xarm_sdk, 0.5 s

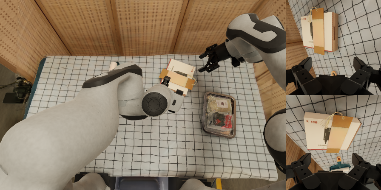R 624 -264 186, -1 56 -83, -98 17 12, 85. L 460 -70 185, 50 -18 -85, -80 29 -53, 85. Camera 164 18 871, 36 1 -93, 5 -100 1
right.set_servo_cartesian([624.1, -263.5, 186.1, 171.6, 32.9, -104.6])
right.set_gripper_position(850)
left.set_servo_cartesian([460.1, -70.2, 185.1, -148.1, 0.0, -110.0])
left.set_gripper_position(850)

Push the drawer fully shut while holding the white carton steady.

finish()
